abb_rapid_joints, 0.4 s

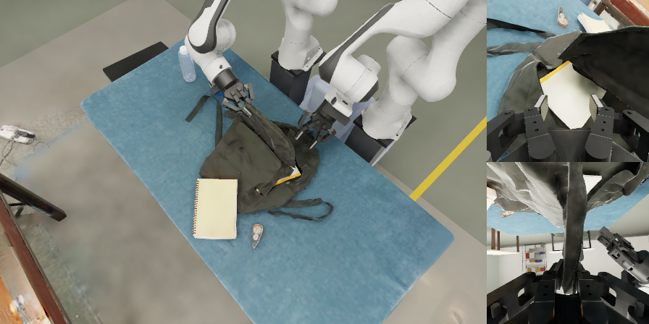R joints 10 8 -13 -139 78 105 -6, 458 -52 215, 1 94 -35, -100 4 7, 10. L joints -18 -18 0 -168 143 161 123, 357 136 143, 72 -2 -69, 39 -81 43, 52. Camera 907 426 1093, -30 -35 -89, -75 66 0
T_ROB_R: MoveAbsJ [10.2,7.7,-12.6,-138.7,78.2,105.0,-5.7], vmax, fine, tool0;
T_ROB_R: g_MoveTo 10.0;
T_ROB_L: MoveAbsJ [-17.6,-18.4,0.2,-168.4,142.6,161.1,123.1], vmax, fine, tool0;
T_ROB_L: g_MoveTo 51.7;

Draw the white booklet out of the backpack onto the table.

T_ROB_R: MoveAbsJ [10.1,11.0,-12.5,-135.9,79.0,102.7,-5.6], vmax, fine, tool0;
T_ROB_R: g_MoveTo 0.0;
T_ROB_L: MoveAbsJ [-20.6,-11.9,-0.8,-165.4,145.7,159.3,120.2], vmax, fine, tool0;
T_ROB_L: g_MoveTo 52.2;
